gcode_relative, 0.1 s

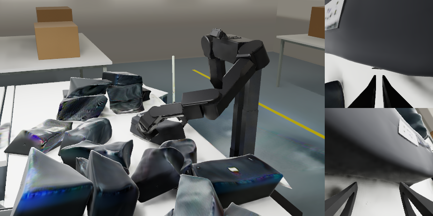R 345 -32 49, 88 10 -46, 40 -67 62, 67. L 517 85 54, -14 -66 -74, -43 71 -56, 10. Camera 1003 1617 790, -33 -88 -34, -94 35 0

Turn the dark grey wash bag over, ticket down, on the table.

T1 G91 G1 X0.0 Y0.0 Z0.0 A0.0 B0.0 C0.0 S68.4
T2 G91 G1 X-0.4 Y-0.2 Z-0.4 A0.0 B0.0 C0.0 S9.6
